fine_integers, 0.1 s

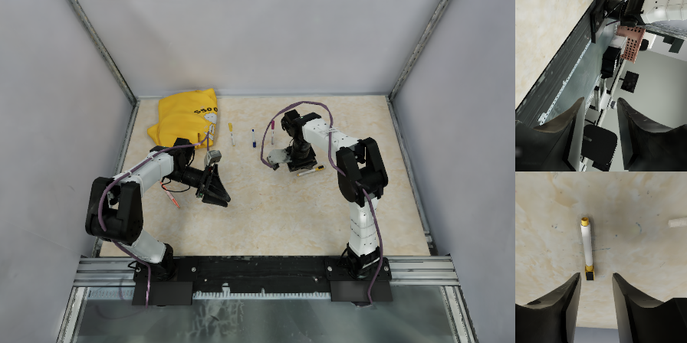R 367 -171 57, 2 0 -100, 95 30 2, 34. L 182 104 164, -21 -91 -36, 3 -37 93, 32. Camera -164 -20 961, 48 3 -87, 0 -100 -3
36703,-17136,5722,18531,25205,158,3358,18190,10435,16406,19404,-1114,-2193,3163

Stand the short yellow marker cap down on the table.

36028,-17387,5377,18621,25351,-394,3384,18188,10442,16428,19399,-1119,-2178,3184
